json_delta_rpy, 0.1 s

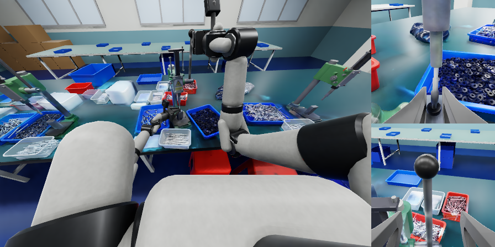R 609 7 498, 95 31 -11, 31 -95 0, 55. L 633 117 124, 62 -78 -3, -78 -62 0, 14. Base. Camera 65 58 574, 69 1 -72, 1 -100 -1

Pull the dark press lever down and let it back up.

{"right": {"position": {"x": 3.4, "y": 2.7, "z": 5.4}, "rotation": {"roll": 0.0, "pitch": -0.3, "yaw": 0.2}, "grip": 0.58}, "left": {"grip": 0.15}}
